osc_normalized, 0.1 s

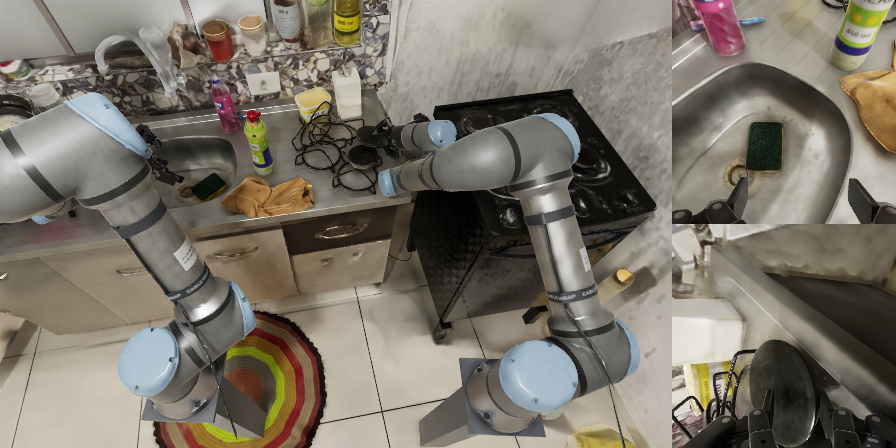R 809 -99 163, 54 54 -64, -51 -40 -76, 42. L 598 527 226, 40 -37 -84, -68 -73 0, 87. Camera -176 -10 1159, 54 3 -84, 4 -100 -2

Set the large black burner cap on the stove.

[0.000, 0.000, 0.000, -0.002, 0.006, 0.000, 0.94, 0.000, 0.000, 0.000, 0.000, 0.000, 0.000, -0.99]
